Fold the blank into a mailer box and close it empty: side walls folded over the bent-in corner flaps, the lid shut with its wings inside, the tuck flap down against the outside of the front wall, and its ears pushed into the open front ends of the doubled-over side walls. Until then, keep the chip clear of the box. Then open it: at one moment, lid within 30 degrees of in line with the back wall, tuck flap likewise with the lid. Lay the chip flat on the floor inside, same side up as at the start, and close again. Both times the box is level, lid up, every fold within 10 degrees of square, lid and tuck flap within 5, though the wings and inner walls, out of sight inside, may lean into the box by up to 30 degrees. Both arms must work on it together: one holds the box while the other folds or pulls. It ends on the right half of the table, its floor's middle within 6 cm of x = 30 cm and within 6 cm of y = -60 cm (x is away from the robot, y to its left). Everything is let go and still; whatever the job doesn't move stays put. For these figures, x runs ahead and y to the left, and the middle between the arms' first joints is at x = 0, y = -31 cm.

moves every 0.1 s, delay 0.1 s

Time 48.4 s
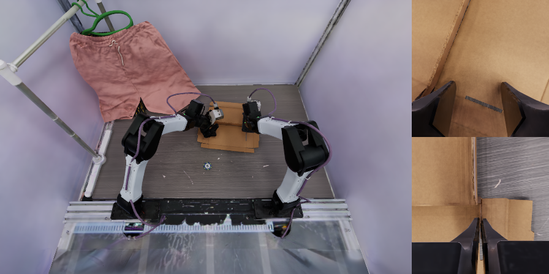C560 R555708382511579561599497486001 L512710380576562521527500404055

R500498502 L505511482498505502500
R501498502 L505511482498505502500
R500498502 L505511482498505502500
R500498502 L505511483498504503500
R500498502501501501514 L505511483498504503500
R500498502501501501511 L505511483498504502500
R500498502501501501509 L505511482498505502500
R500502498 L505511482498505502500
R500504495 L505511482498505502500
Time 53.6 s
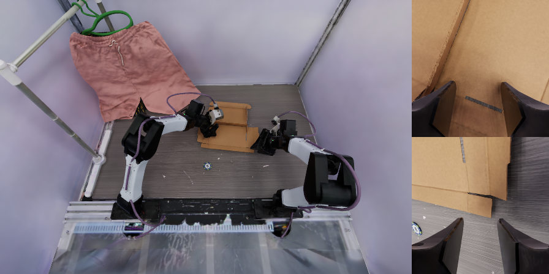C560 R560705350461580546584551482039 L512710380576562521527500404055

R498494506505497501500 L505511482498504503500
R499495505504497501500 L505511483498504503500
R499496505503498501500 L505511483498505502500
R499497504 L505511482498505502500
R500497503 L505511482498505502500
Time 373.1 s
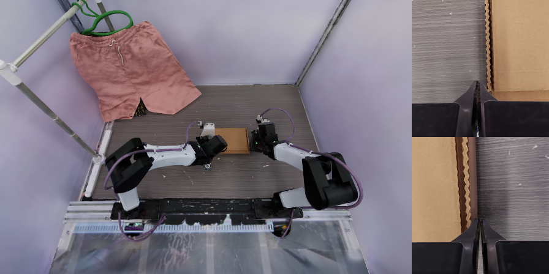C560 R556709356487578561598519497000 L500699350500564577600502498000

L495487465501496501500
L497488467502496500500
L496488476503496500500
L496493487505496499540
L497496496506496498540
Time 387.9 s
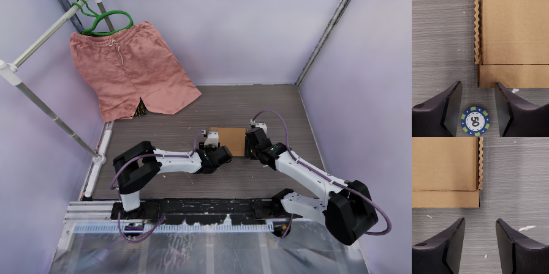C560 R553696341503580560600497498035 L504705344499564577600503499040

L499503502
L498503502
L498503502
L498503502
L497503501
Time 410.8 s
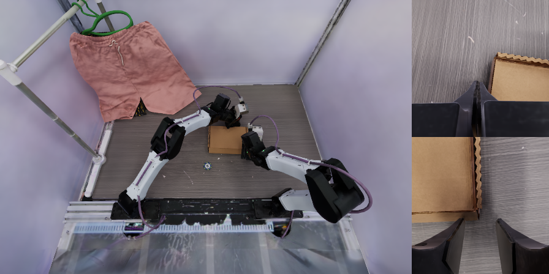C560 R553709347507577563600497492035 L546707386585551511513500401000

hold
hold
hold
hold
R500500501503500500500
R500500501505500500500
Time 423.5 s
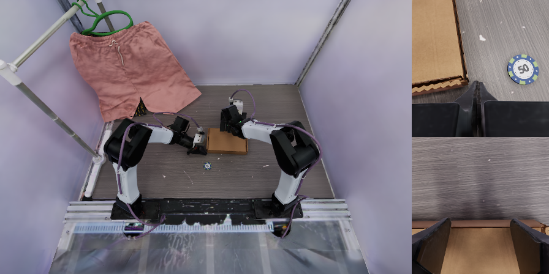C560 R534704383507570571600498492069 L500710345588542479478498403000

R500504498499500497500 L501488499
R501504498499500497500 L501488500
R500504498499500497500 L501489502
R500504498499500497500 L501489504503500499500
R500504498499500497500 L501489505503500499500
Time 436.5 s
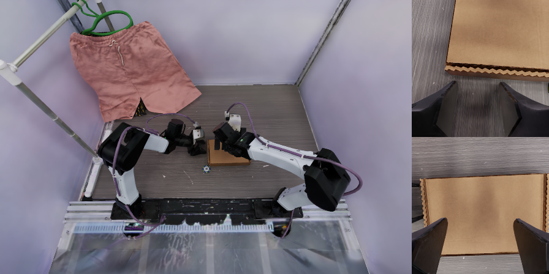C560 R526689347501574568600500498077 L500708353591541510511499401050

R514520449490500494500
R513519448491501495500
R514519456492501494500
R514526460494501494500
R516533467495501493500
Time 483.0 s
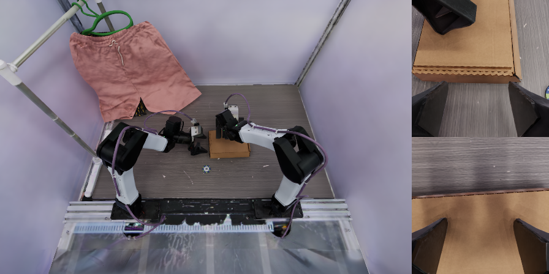C560 R530702371507576565600492499076 L501702355595531508508501400070

R503474491503480486490 L504492500499502496492
R503474489504478484490 L507493502498502497492
R504478485504478483490 L509492504499502497492
R506481484504478482490 L511492506499502497492
R508483484504479481490 L510491506500502497492
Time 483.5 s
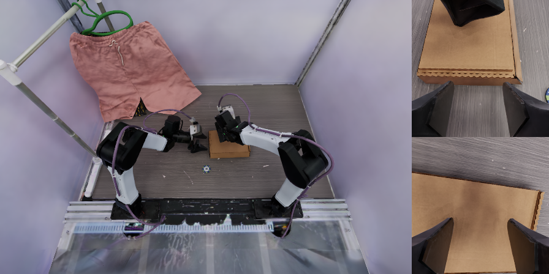C560 R531699366505575566594474522060 L501701356595530508508500400057

R508482486504479481490 L509491505500502497494
R507480487505479482490 L507492502500502497500
R506480487505479482491 L507493502500502497500
R507481487505479482495 L507493502500502498500
R506482487506479483500 L507493502500502498500
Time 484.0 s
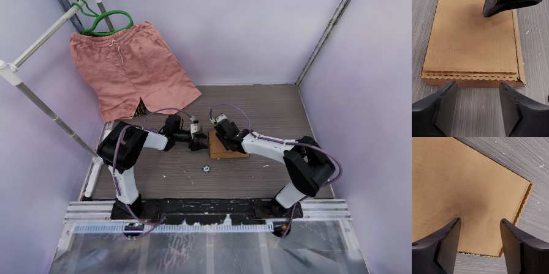C560 R535698359506574567577454544044 L502701357595529508508499400051

R506483487505479483500 L506493501500502498500
R505483488506479483500 L505496498
R504482489506479483500 L503499497
R504482489506479483500 L501500498
R505483488505479483500
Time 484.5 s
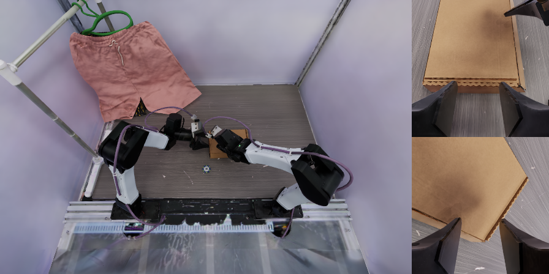C560 R538698352504572569552439560044 L504699357596528506507499400051

R505483488505480484500
R505484488505480484500
R505486487505480483500
R506487486505479482500
R507488486504479482500
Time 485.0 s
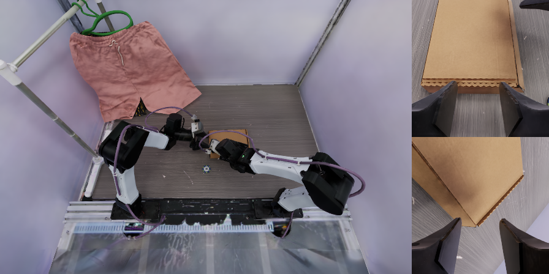C560 R540696345502570571521430568044 L504699357596528506506499400051

R506487487505480484500
R504487487505481486500
R501493492504487491500
R498500498504493497500
R497505503503498500500
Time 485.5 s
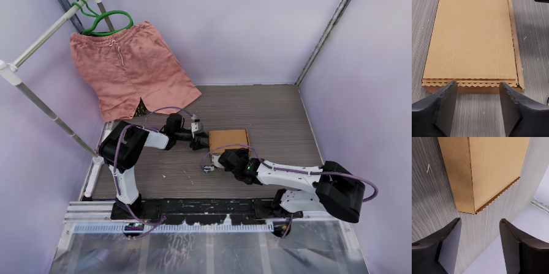C560 R542696340498568573496427568044 L504699357596528506506499400051

R496506504503499502500
R495504504503499502500
R495502504503499502500
R495501504502499502500
R496502504
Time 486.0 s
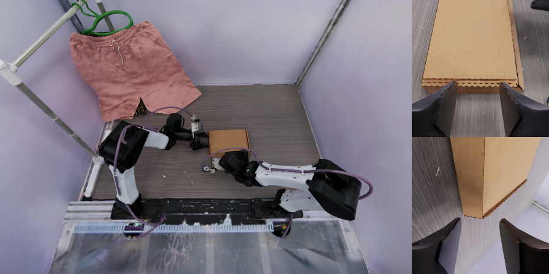C560 R542700340498568573496427568044 L504699357596528506506499400051

R497503503
R497501503
R498499502501499500500
R498497502
R498496502
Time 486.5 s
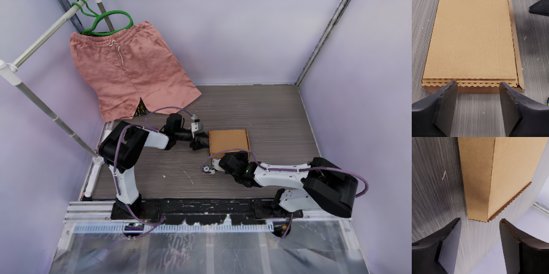C560 R542702340498568573495427568044 L504699357596528506506499400051

R498496502
R498496502
R498495502
R498496502
R498496502
R498496502
R498496502
R498496502
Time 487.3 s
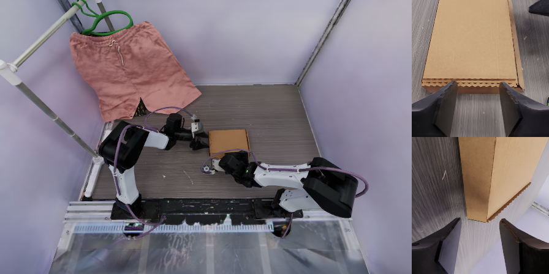C560 R542702340498568573494427568044 L504699357596528506506499400051

R498496502
R498497502
R498497502
R499497501
R499498501
R499498501
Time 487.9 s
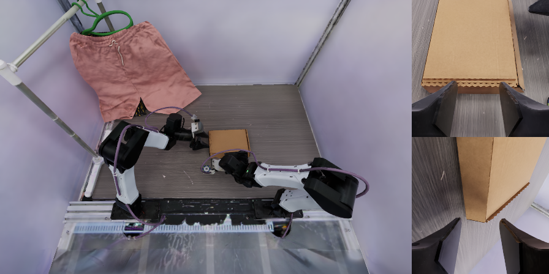C560 R542702340497567574495426567044 L504699357596528506506499400051

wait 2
R498501502 L501501501
R497504504501500501500 L502503501501500499500
R497506505 L503505502
R497509505 L503508502
R501513503 L502511500
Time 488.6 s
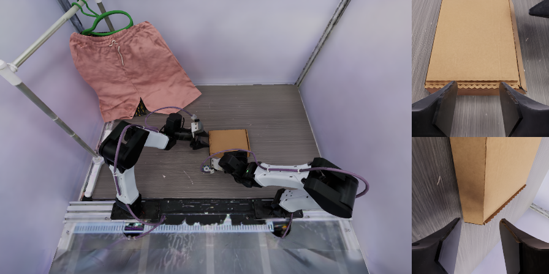C560 R540702342495566575496425566044 L504699358596526506506501400051

R503514502 L501511499
R505513501 L501509498
R507513498497500497500 L500509498
R508512496497500496500 L499511497
R508512496497500496500 L499512497497500502500
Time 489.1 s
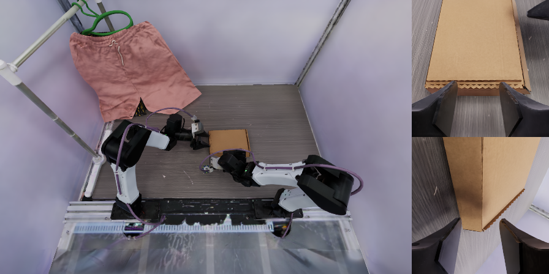C560 R540702343495565576497424565044 L504700359596526507506502400051

R508512495497500496500 L499511496497500502500
R508511495497500496500 L499510496497500502500
R507511496497500497500 L499509496497500502500
R507510496497500497500 L499509496497500502500
R505507497498500498500 L499509496497500502500
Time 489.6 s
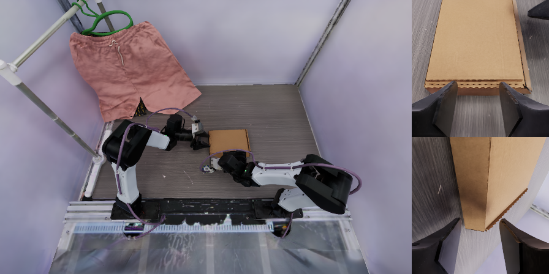C560 R541705342497566575495425566044 L504701359596526507506502400051

R502503499 L499509496497500502500
L499508497497500501500
L499505497
L499503498
L499501498
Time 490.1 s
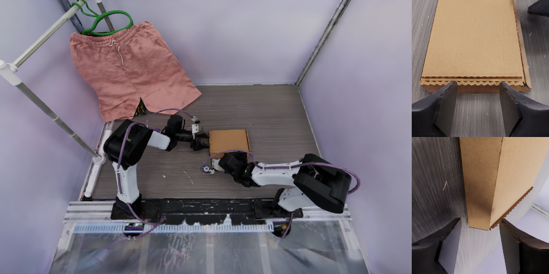C560 R542705342497567574494426567044 L504703358596527506506500400051

L499501498
L499501498
L499501498
L499501498
L499501498
L500501498
L499501498
L499501498
hold
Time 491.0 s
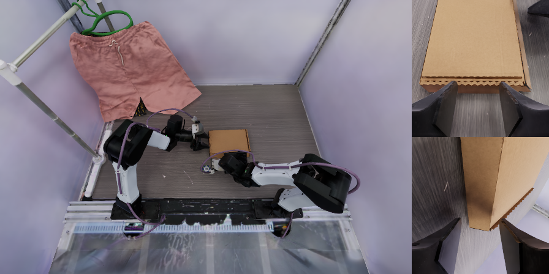C560 R542705342497567574494426567044 L504703358596527506506500400051

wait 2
L501498502
L501498502
L501498502
L501498502
L501498502
R500502500 L501498502
R500505500 L501498502
R500507500 L501498502
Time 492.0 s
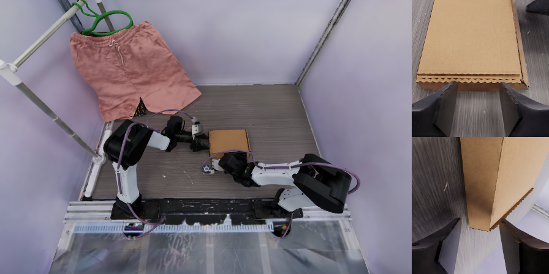C560 R541705342496567574495426567044 L504704357596527506506499400051

R501510500 L501498502
R502510499 L501498502
R501509500 L501498502
R501507500 L501498502
R501505500
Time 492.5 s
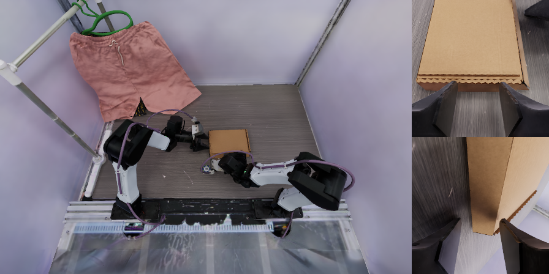C560 R541707343496566575495425566044 L504703358596527506506499400051

R502505498
R500500500500500500500
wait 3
L500498499
L500495499499500501500
L500492499
L500488500
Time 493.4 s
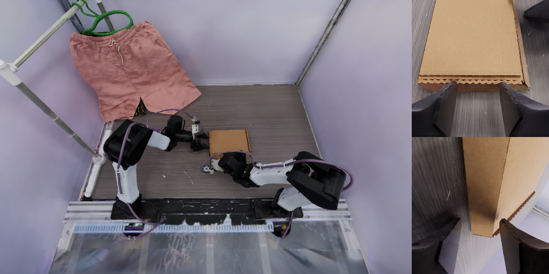C560 R541707343496566575495425566044 L504703357596528506506498400051

L503487501502500499500
L506486502503500499500
L506485502504500498500
L506485502504500498500
L504489502504500499500
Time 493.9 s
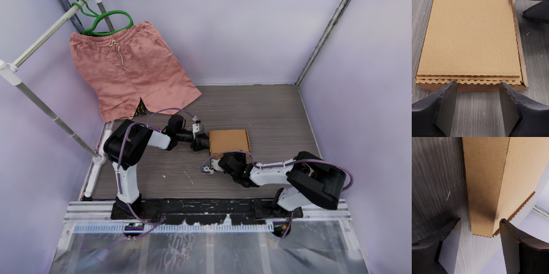C560 R541707343496566575495425566044 L504703357596528505506496400051

L503490502504500499500
L503491502505500499500
L503493502505500499500
R500500501 L503495502505500498500
R500500503 L502497502504500498500
R500500504 L502500502504500499500
R499500505 L501504501503500499500
R498500505499499500500 L500504500
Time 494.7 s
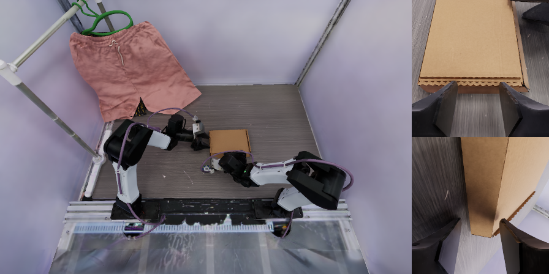C560 R542707344497566575495425566044 L505703358596527505506498400051

R497500505 L500504499
R496500506 L499504499
R495500506 L499504499
R495500505 L499504498
R495500504 L499504498
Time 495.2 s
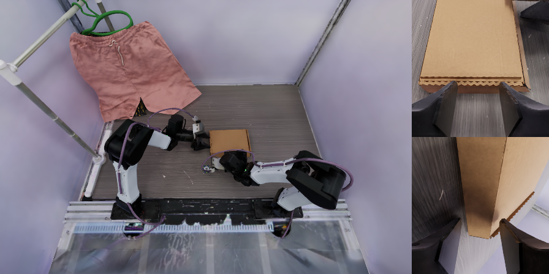C560 R542707345497566575495425566044 L505703358596527505506499400051

R494500503 L499504498
R494500502 L499504498
R494500502 L499504498
R495500502 L498504498
R496500501 L499504498
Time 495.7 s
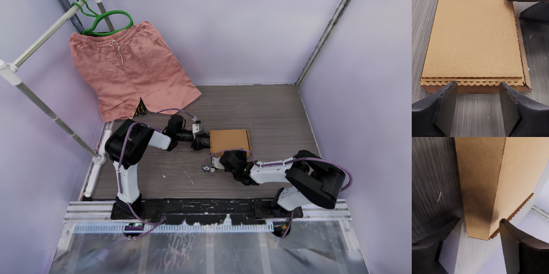C560 R542707345497566575494425566044 L505703358596526506506500400051

R497500501 L499504498
R498500500 L499504498
L499504498
L499504498
L499504498
L499503498
L499503499
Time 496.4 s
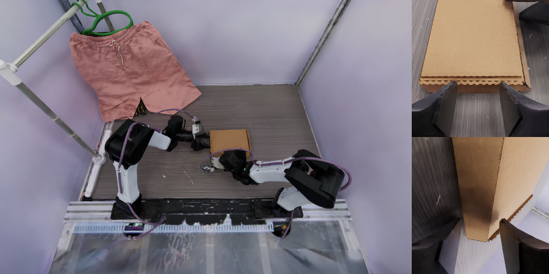C560 R541707346497566575494425566044 L505704357596527506506499400051

L501497502
L502493503
L502493503
L503493503
L502493503
L502493503
L502494504
L502494504
L502494504
L502494504
L502494503
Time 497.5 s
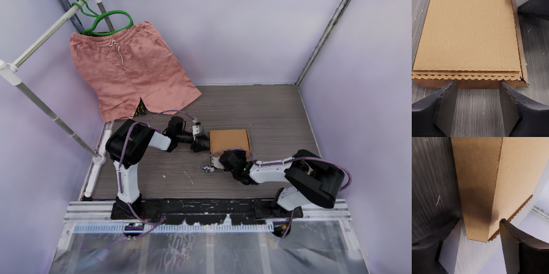C560 R541707346497566575495425566044 L505705357596528505506498400051

L501495502
L501496501
L500497501
R500500501 L500494500
R499499502 L499492499500500500500
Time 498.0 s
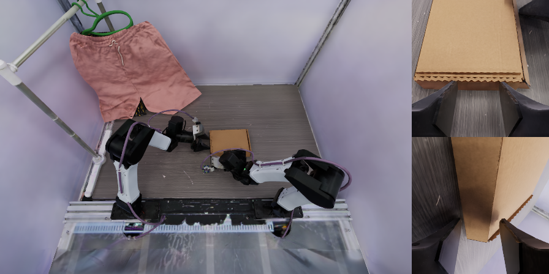C560 R541707346497566575495425566044 L505705358596527506506499400051

R499499502 L499488499
R499499503 L498486500
R500499503 L500490499
R501499503 L503495499
R501499502 L504500498497500502500
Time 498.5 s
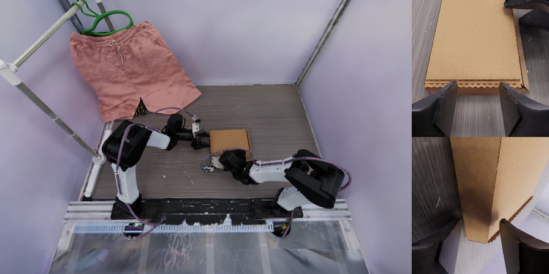C560 R541707346496567574496425567044 L505699359596526506506502400051

R502499502 L506502497497500502500
R502499502 L504506497497499502500
R502499502 L501510497497499502500
R502499501 L498511498496498502500
L498511498496498502500
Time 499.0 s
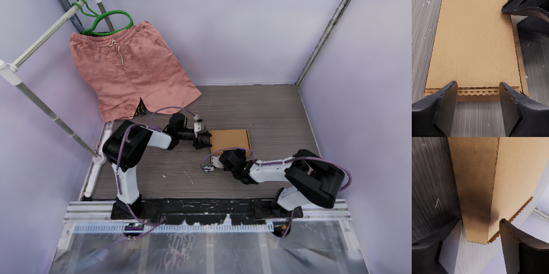C560 R541708346495567574496426567044 L507699358597526505505503400051

L498511498496498502500
L498511498496498502500
L497511497496499502500
L497511497496499502500
L498511497496499502500
L498511497496499502500
L498510497496499502500
L498507497
L498504497
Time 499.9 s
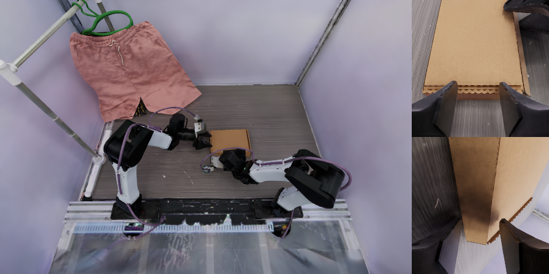C560 R541708346495567574495426567044 L507700359596527506506501400051

L499503497
L499503497
L499503497
L499502498
L499501498
hold
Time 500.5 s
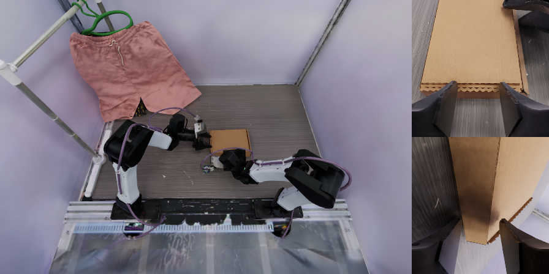C560 R541707346495567574495426567044 L507701358596527506507499400051

hold
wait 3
L501500501
L501502501502500499500
L501503501
L501505501
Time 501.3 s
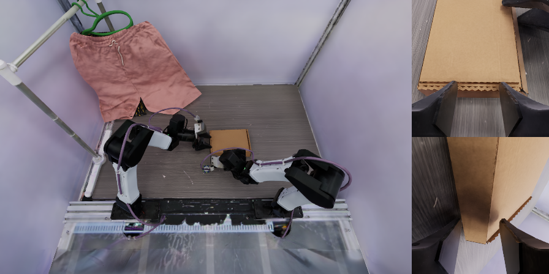C560 R541707346496567574495425566044 L507702357596528506506499400051

L501505502
L501507502
L500507501
R501501500499500499500 L500507500500500500500
R501500499 L499506500
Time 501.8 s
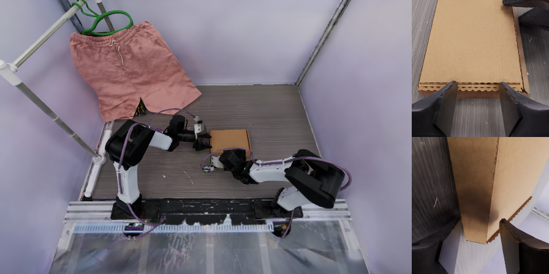C560 R541707346496567574495425566044 L507702358596526506506500400051

R501498499 L499507500
R501496499 L499507500
R501494499 L499507500
R500492497 L499506500
R500490496500501501500 L499506499
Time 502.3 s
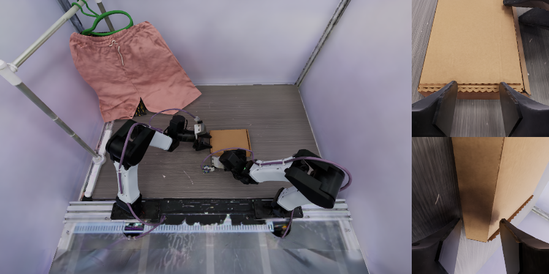C560 R542708346498568574493426567044 L507702358596526506506501400051

R498487497 L498506499
R496485497501501503500 L498506499
R493486499502500504500 L498506499
R492488501502500504500 L498506499
R493490502502501504500 L498506499
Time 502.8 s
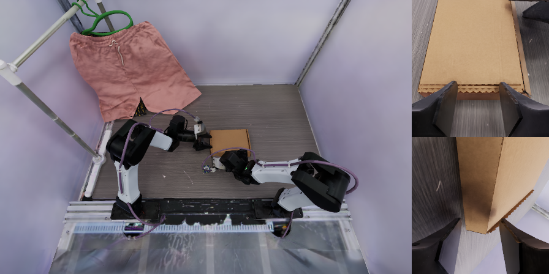C560 R543706344499568573492427568044 L507702358597525506506501400051

R493492502502501504500 L498506499
R493491502502501504500 L498506499498499502500
R493492502502500504500 L498506499
R493492502502500504500 L498506499
R496494502502500503500 L498506499
